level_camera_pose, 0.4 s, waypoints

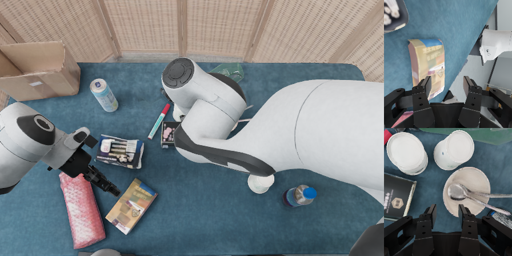R 57 727 316, 24 96 12, 92 -27 30, 35. L -218 740 98, 65 60 -47, 49 -80 -35, 50. Camera 848, 1 93 37, 100 -1 0
R514682329524596512592473530035 L445685275565560453549420465050

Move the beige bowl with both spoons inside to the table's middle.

R515683331523597512587474542035 L445685275565560454549420465050
